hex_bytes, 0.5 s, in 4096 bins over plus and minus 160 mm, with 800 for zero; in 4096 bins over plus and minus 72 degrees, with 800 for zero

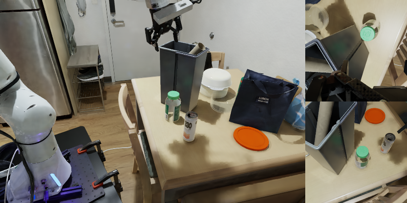R 59 264 803, 22 96 19, -87 28 -41, 88. Camera 683, 0 56 83, 100 0 0

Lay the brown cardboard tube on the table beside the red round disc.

6F52528FC8548034C8003
